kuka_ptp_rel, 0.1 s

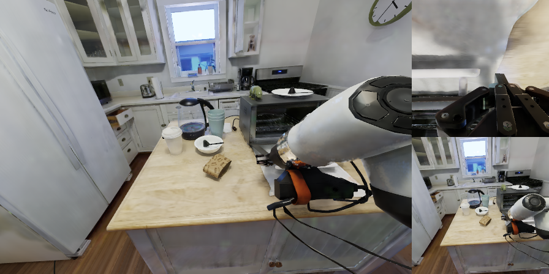R joints -99 -47 116 -148 -14 188 87, 529 37 49, 50 -42 -76, 64 77 0, 0. Camera 377 409 350, 71 -53 -46, -63 -78 -7

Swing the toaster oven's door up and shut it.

PTP_REL {A1 1.04, A2 1.79, A3 -2.18, A4 0.06, A5 -0.54, A6 -1.33, A7 -1.42}
GRIP(0.0)
